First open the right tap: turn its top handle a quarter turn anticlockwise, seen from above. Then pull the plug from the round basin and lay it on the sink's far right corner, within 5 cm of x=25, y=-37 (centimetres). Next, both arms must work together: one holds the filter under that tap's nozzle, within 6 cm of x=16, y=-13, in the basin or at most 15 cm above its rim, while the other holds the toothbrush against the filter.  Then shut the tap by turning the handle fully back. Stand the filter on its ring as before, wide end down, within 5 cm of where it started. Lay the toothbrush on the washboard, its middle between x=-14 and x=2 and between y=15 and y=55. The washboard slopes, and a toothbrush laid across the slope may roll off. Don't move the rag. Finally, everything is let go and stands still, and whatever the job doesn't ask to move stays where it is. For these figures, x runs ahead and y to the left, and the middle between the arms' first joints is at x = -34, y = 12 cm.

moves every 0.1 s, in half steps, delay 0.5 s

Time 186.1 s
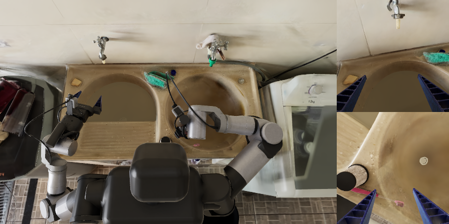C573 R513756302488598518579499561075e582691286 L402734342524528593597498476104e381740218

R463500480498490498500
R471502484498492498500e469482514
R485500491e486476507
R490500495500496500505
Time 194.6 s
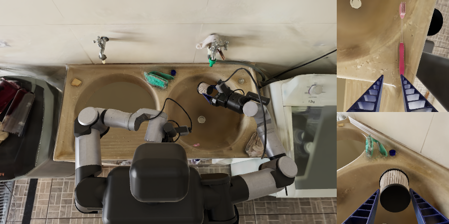C573 R545755358434547558566500575059e601709253 L499763286524597495523489403035e422704298

L510502493498502500500
L510502493e512488503
L508502496e510486503
Re492522498
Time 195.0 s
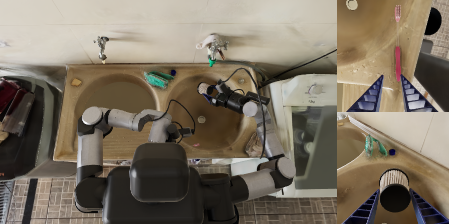C573 R545756358434547558566500575059e601711253 L502764284524597494522488403035e425703298

Re492518500
hold
hold
hold
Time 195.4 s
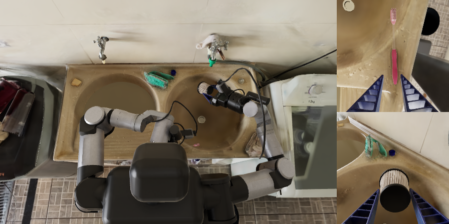C573 R545756358434547558566500575059e601713252 L504765283524597493521487403035e427703298

hold
hold
hold
hold
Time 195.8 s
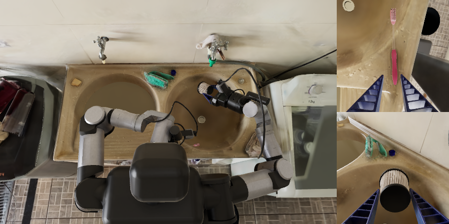C573 R545755358434547558566500575059e600714252 L504765283523597493521488403035e427702298

hold
L504516496500500502493
L509532489500500502493
L507524490
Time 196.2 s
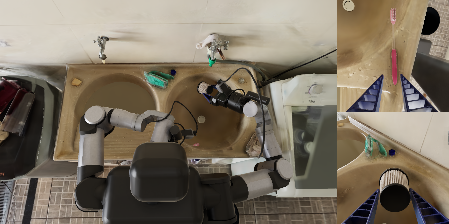C573 R545756358434547558566500575059e600714252 L504765283523597493521488403035e427703298

L504522492500500500495
L506524494
L505526490
L504514494
L502512496
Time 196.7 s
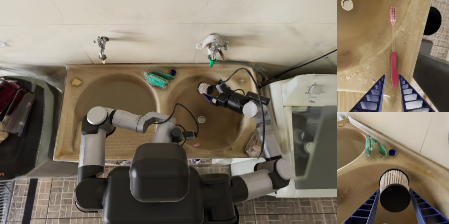C573 R545756358434547558566500575059e600715252 L505769282522597493521488403029e429704298

L504514498
L504516496
L504514496
L504514496
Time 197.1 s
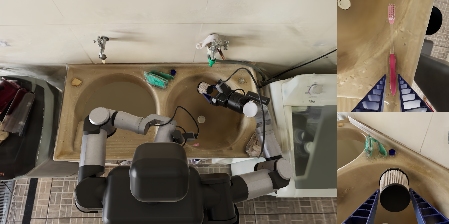C573 R545756358434547558566500575059e600715252 L506773281523597493521488403025e429706298

L504514496
L502508498
hold
hold
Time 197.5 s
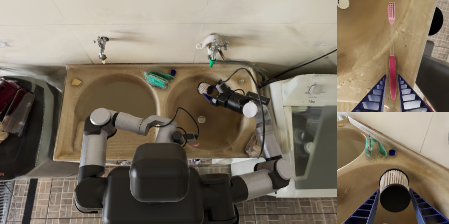C573 R545756358434547558566500575059e600715252 L506775281523597493522488403025e430707297

hold
hold
L502500498498502500476
L502500498500502500476
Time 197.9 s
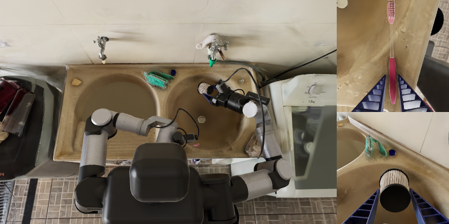C573 R545756358434547558566500575059e600715252 L507777281523597493522488403025e430708297

L502500500500500500489
L500500498500500500490
L500500498500500500490
hold
hold
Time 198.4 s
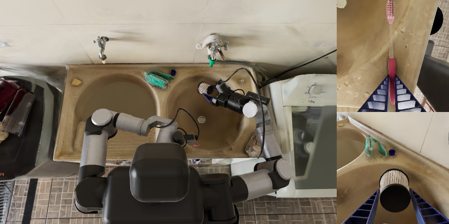C573 R545756358434547558566500575059e600715252 L507777281522597493521488403012e430708297

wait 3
L503466522500496496490
L507430544498494494490
L516450563499486490490
L522486563499480486490
L520508557497478484490
L520512557495478484490
L518514557495478484490
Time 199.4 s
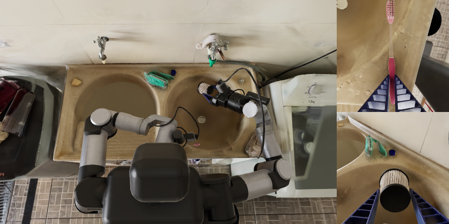C573 R545756358434547558566500575059e600715252 L507770284524597492522486403012e429707297

L520512559497476484490
L520512557495476484490
L520512557495478484490e489534489
L518514559497478484490e493536486
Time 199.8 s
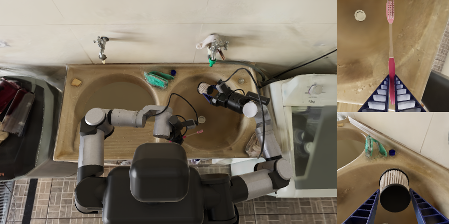C573 R545756358434547558566500575059e600715252 L512770296536593495534482408012e425708297

L521514553495478482490
L521512555495480484490
L521510555497480486490
L525508555497482488490
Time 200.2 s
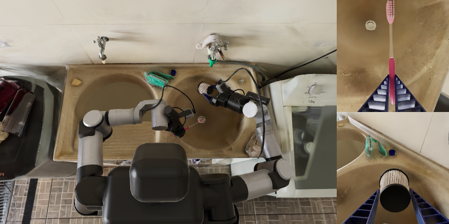C573 R545756358434547558566500575059e600715252 L516772308547588499546475415012e422713296

L527508554497484490490
L516502533498490494490
L514498527
L522496531500498496490
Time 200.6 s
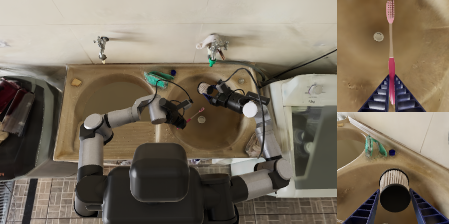C573 R545756358434547558566500575059e600715252 L521775319557582505554467423012e423718294

L524494533
L511498521
L511494517
L513496517
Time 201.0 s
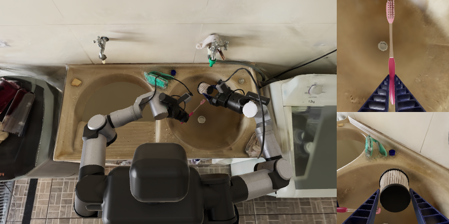C573 R545756358434547558566500575059e600715252 L525776326560580507558463427012e426719293

L515494515
L511494515
L509494513
L509496513
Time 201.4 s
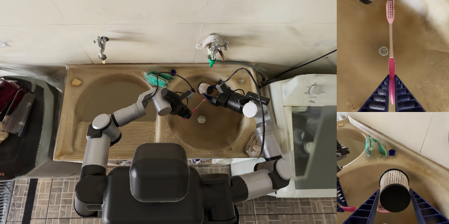C573 R545756358434547558566500575059e600715252 L528776331561579508558463427011e431718294

L511496513
L509494511e508480506
L504494508e502484506
L496500506
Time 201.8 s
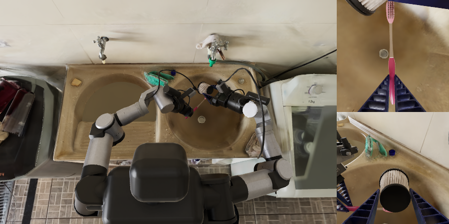C573 R545756358434547558566500575059e600715252 L531775333561579508558463427011e435717294

L498500504
hold
hold
hold
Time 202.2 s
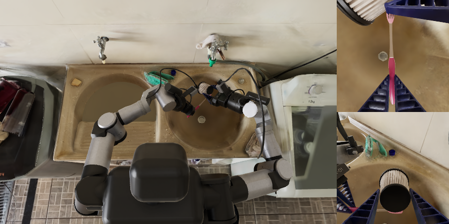C573 R545756358434547558566500575059e600715252 L533775334561579507557462427011e437715294

hold
L496496502
L494492504
L494490506
L496488504
L496492504
L498494504
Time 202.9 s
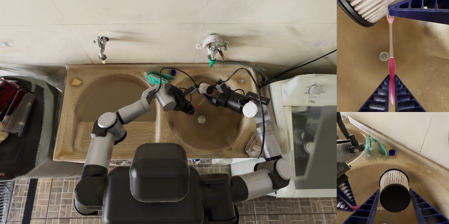C573 R545756358434547558566500575059e600715252 L532775335561579508558462428011e436714295

L500492504
L500492504e496486506
L500492506e496484506
L498496508
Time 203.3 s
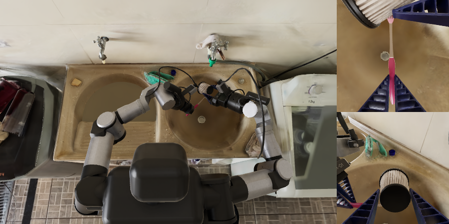C573 R545756358434547558566500575059e600715252 L531773336561579508558463428011e436714295

L498496508
L498494508
L498494506
L498494508
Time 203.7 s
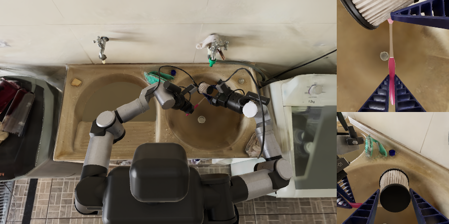C573 R545756358434547558566500575059e600715252 L531772336561579507558462427011e436712296

L498492508
L498492508
L500492508
L500492508
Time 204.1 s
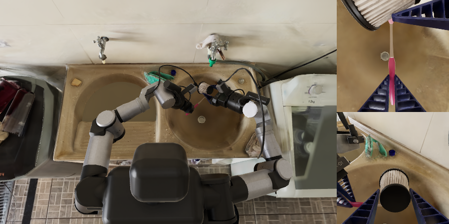C573 R545756358434547558566500575059e600715252 L531772336561579507558462427011e436711296

L500492508e498484504
L500492508e498484504
L496494508
L498494508
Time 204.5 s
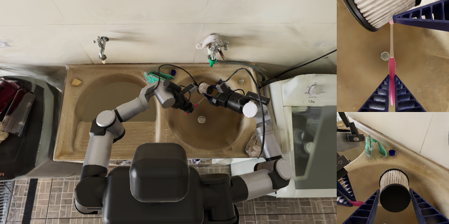C573 R545756358434547558566500575059e600715252 L530771337561579507558463427011e436711296

L498494508
L498494508
L498494506
L500496506
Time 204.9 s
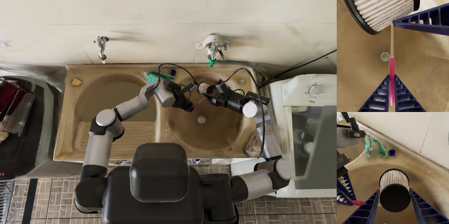C573 R545756358434547558566500575059e600715252 L531770337561579507557462427011e436709297

L500496506
L500496506
L500496504
L500496504
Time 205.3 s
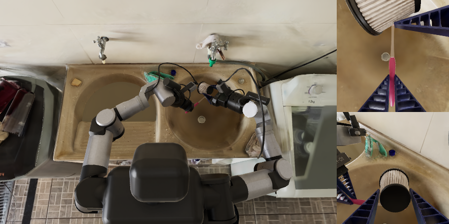C573 R545756358434547558566500575059e600715252 L530770338561579507558462427011e436709297

L500496502
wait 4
L489510485
L476522467
L467534454498500502490
L467534448
R485500483496500494490e502500494 L461520452496498506490
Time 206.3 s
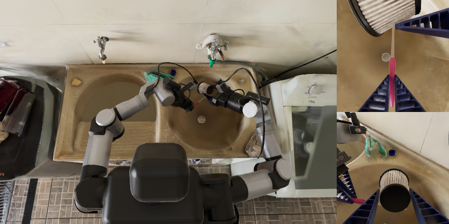C573 R545756358434547558566500575059e600715252 L530770338561579508558462428012e434709297

R470500464491500489490e511482489 L453512457495494512490
R459494456491496489490 L452498463495492514490
R459498454489496489490 L450492467495490516490
R459500454489498487490 L450488471495490516490
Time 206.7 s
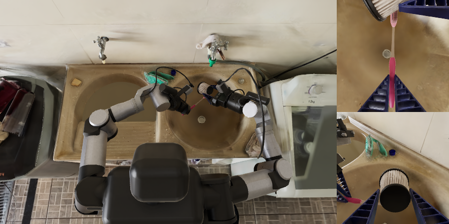C573 R545756358434547558566500575059e600714252 L525773333561579510559463428012e426710297

R459496454491498487490 L452490471495490516490
R457496455491496487490 L450490471495490516490
R457498455491496487490 L448490471495490516490
R459496454491496487490 L448492471495490516490e482492497
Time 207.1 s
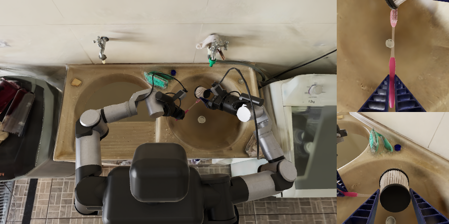C573 R539757350438557554566501575059e602709251 L514772327553584512568466435012e418708296

R459498452489498487490 L448492469495490516490e484494497
R459496454489498489490 L450494469495488514490
R459496454491496489490 L448496471493488514490
R459498456491496487490 L448498469493488514490
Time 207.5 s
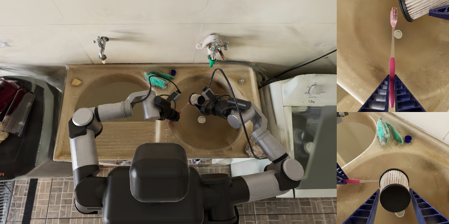C573 R532757341445567549567500575059e604702252 L504768323542590514578472443012e414703297

R457498455489496487490 L448500469495488512490
R457496455489496489490 L450504467493488512490
R459496456491498489490 L448510467493486512490
R459496456491498487490 L448512467493486510490
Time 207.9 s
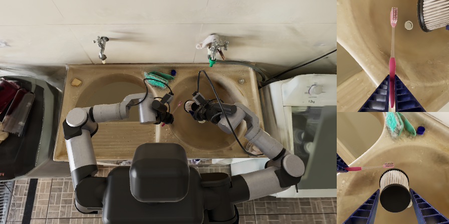C573 R525757331452576543567500574059e602700256 L493766318531594514585479452012e409700296

R457496455491496487490 L446516463493488510490
R459496456491496489490 L446518463491488511490
R461498456489496489490 L448518461491486511490e475516487
R461498454489498487490 L448518463493484510490e475518485
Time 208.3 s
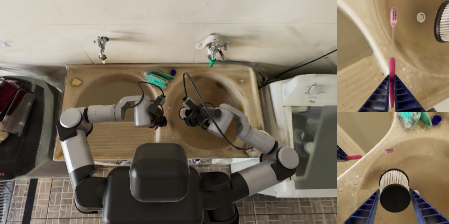C573 R518757322460584536567500574059e598701265 L483766313522597514592485463012e405698295

R459498454489498487490 L452518463493486508490
R459498454489496489490 L450516465493486508490
R461498456489496489490 L448516463491486509490
R463500456489498487490e441470550 L448518463491488511490
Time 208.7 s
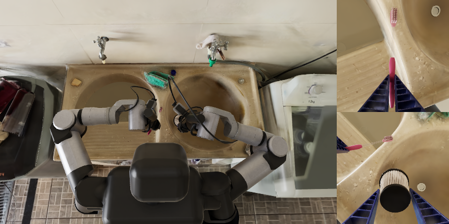C573 R511757313468590528566500575059e590704276 L472768308514598511596490474011e399697293

R463500456489498487490e439458546 L448520463491486511490
R465506458491496489490 L450526463493488508490
R467512458491498489490 L452532465493490508490
R474526464494498492490e455484523 L462542468494492506490
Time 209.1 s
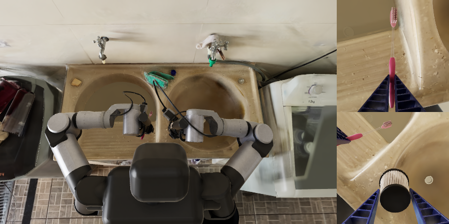C573 R503757303476595520566500575059e578703287 L462770302508599509599493486011e394699290

R478534473e475480514 L470546476494496502490
R491526485 L481534477494500502490
R493518488 L485530483
R494516492 L489530487
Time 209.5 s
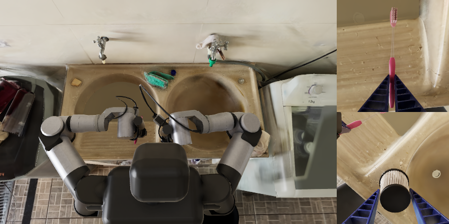C573 R496759294485598513566500575059e567700294 L452774297501600505600499496011e388699286

R496516492e494484504 L489528485
R496512492e494478504 L491524487
R500508498 L493520486
R500506496 L493516488
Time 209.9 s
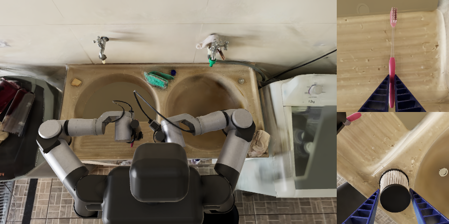C573 R493764290486598512565500576059e562698297 L448781295500600505600500498011e385702283

R498508498 L495510490
R498512496 L495508490
R498514496e494496502 L497506490
R498510498e494492502 L497506490
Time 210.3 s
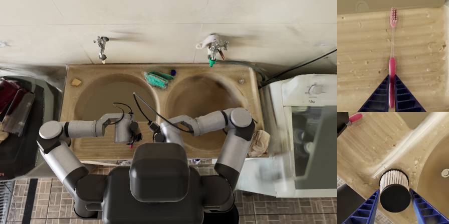C573 R493767289486598512565500576059e562697297 L447785294500600505600500498011e385704282

L498506492
L498504492
L498502492
L498502494
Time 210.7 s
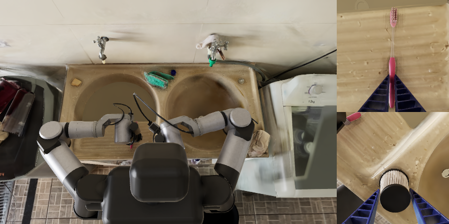C573 R492769289486598511565501576059e562697297 L447785293500600504600500498011e384704282

L498502496
L500502496
hold
hold
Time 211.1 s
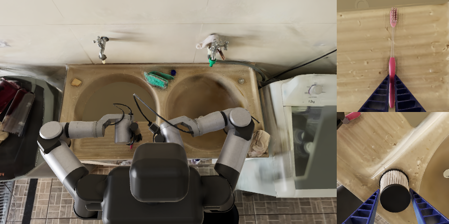C573 R492770289486598512565500576059e562697297 L447786293500600504600500497011e385704282

hold
hold
R500500500500500498520 L500500500500500500520
R500500500500500498520 L500500500500500500520
R500500498500500500515 L500500502500500500515
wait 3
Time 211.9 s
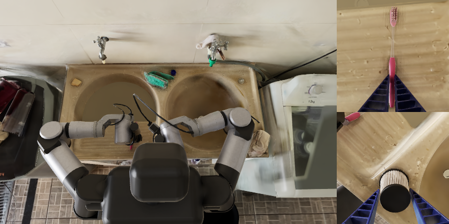C573 R492770289486598512565500576063e561696297 L447786292500600503600500497015e385705282

hold
R500470500 L498492502
R502440500 L496488504
R498426508 L496484506
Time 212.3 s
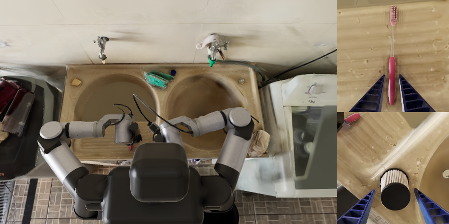C573 R492770289486598512565500576078e561695297 L447786292500600503600501497030e384704282

R498450508 L498488504
R512460527508502506500 L498488504
R527458542510504507500 L496486504
R531454546513504509500 L496484504
R520470531508504507500e539474480 L498488504
R522474531508504507500e541476475 L498488504
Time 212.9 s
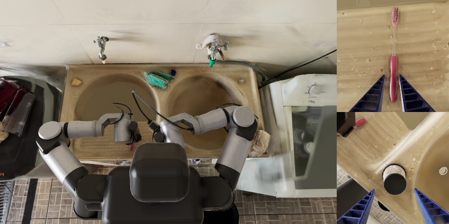C573 R493759289486598511565500576078e563689297 L446784293500600503600501498030e384703282

R531466542512502507500 L498484504
R535460550513504509500 L496482504
R522474533508504507500 L498488504
R522474535508504507500 L498490504
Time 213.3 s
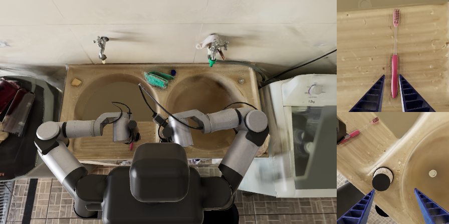C573 R498751297482596519568498574078e572684292 L445782293500600503600501497030e383702282

R529466544512504507500 L498486504
R535460552515506509500 L496482504
R522472535508504507500 L496488504
R524472535508504507500 L498488504
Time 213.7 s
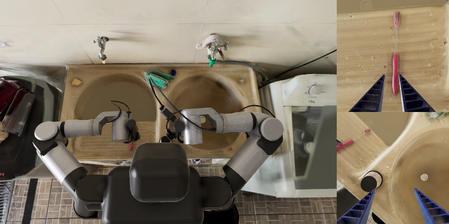C573 R504745306477594527569496572078e582680285 L445780293499600503600501498030e383700282

R529464544511504509500 L498486504
R537460554513506509500 L496484506
R524472537508504507500 L496488504
R524474535508506507500 L498488504
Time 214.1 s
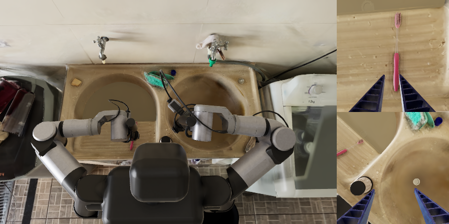C573 R510738314473590535571494570078e589678278 L444777294499600503600501497030e382699281

R531466544513504509500e520500467 L498486502
R537460552515506509500e522498465 L496484504
R524472535508506507500 L496488504
R524472535508504507500 L498488504
